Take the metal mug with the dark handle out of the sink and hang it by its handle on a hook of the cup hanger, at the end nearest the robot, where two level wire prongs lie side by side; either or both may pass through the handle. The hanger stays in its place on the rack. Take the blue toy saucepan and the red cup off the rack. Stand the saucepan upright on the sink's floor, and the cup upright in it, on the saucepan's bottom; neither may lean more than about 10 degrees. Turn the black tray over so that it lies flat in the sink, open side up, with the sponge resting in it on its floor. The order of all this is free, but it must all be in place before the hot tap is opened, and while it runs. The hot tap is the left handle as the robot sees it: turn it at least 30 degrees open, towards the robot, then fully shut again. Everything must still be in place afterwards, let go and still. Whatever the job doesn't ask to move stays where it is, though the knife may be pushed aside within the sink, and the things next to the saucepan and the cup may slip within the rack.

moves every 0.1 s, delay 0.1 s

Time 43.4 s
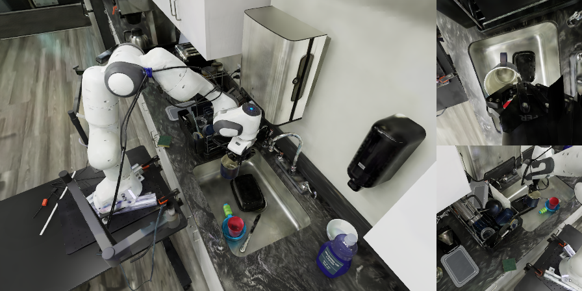C545 R522722442493599511598505519006e426594427

R475401492502491501495
R472408503503491501495
R468414511504492502495
R461424526505492502495
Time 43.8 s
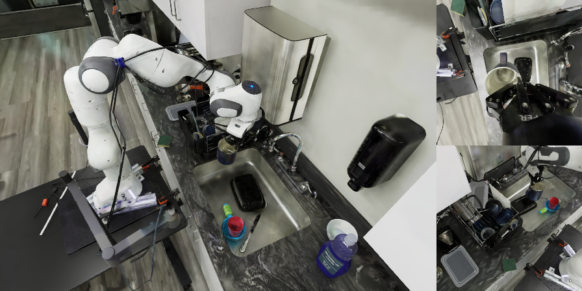C545 R518697444491598515596504528006e412589423

R456431539507492503495
R451437553509493503495
R448440559510493503495
R447442560510494503495
